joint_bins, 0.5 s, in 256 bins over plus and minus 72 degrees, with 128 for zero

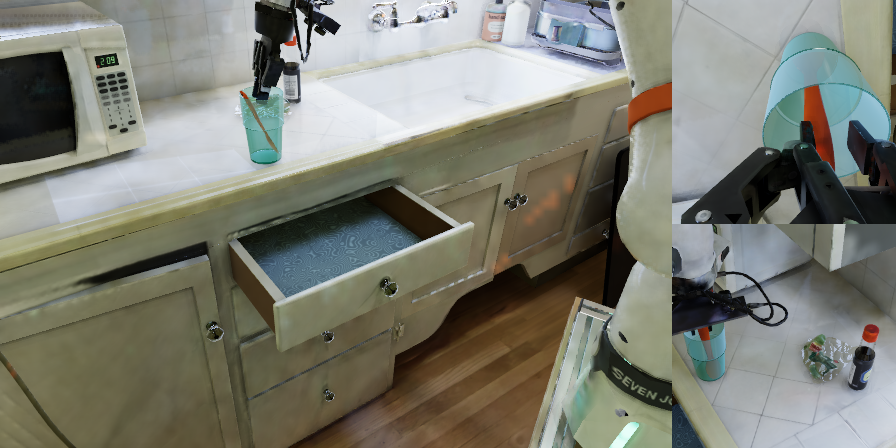R joints -25 33 5 -79 14 119 -78, 715 -228 144, 19 19 -96, -76 64 -2, 31. Camera 107 510 484, 42 -71 -56, -86 -51 0

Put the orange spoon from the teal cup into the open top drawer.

129 130 128 128 128 130 128 90
